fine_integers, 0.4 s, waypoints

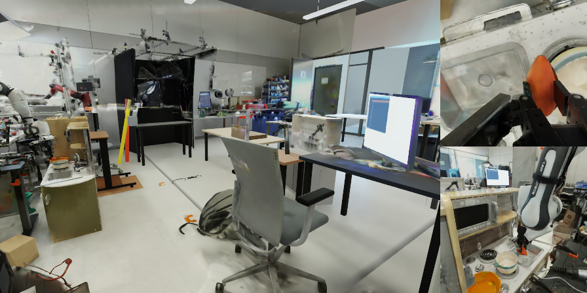R 507 -9 135, 8 -10 -99, 24 97 -8, 29. Camera 920 -2489 691, 47 86 -22, 88 -48 0
50651,-929,13514,3577,30255,-1360,2942

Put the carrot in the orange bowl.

52297,16363,10326,1385,29417,1254,19
